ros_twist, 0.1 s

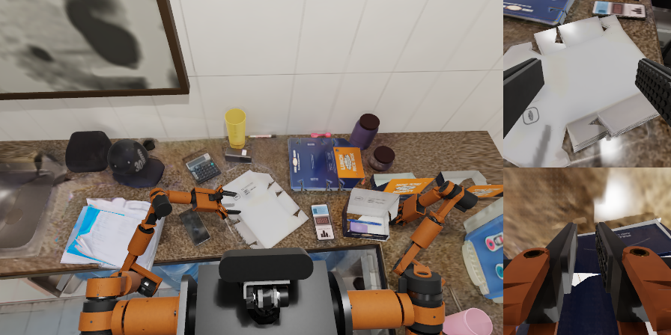R 384 -576 51, 6 15 -99, -93 36 0, 16. L 435 72 158, 15 -80 -58, -98 -19 0, 71. Camera -83 21 1257, 53 -1 -85, -3 -100 -1

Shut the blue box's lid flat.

right_twist: {linear: {x: 0.003, y: -0.005, z: 0.003}, angular: {x: 0.00, y: 0.00, z: 0.00}}
right_gripper: {position: 0.018}
left_twist: {linear: {x: 0.000, y: 0.000, z: 0.000}, angular: {x: 0.00, y: 0.00, z: 0.00}}
left_gripper: {position: 0.073}
